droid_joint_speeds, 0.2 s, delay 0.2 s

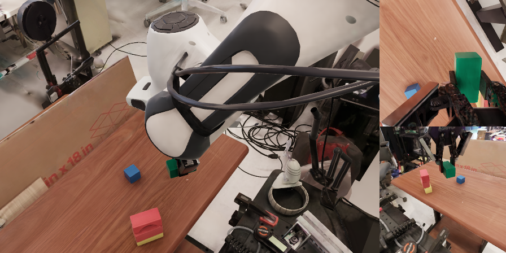R joints -1 6 -4 -142 -2 150 -60, 477 -38 140, 1 -2 -100, -84 54 -2, 29. Camera 189 306 741, 41 -54 -73, -80 -61 0

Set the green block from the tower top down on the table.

[-0.08, 0.33, 0.03, 0.05, 0.05, 0.29, -0.10, 1.00]
